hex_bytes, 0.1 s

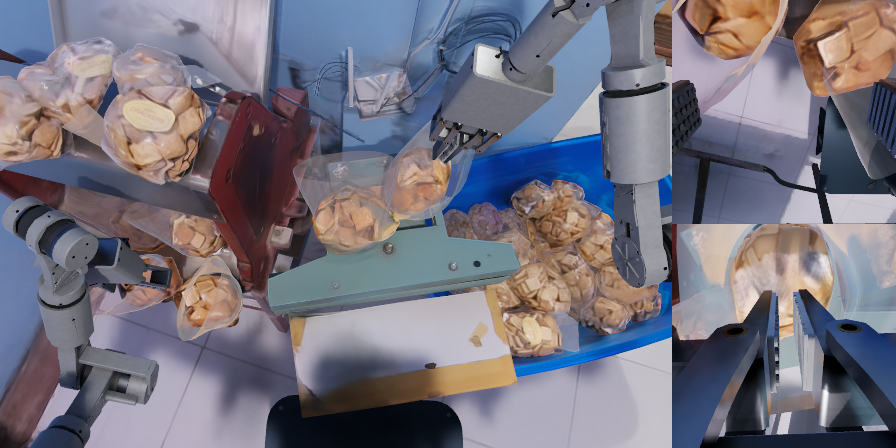R 159 614 355, -19 98 6, 97 20 -16, 8. L -347 818 199, 1 100 -1, 100 -1 -3, 81. Camera 896, 0 93 36, 100 0 0

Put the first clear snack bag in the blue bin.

80881D7B9800800800ECA800800800800800800000
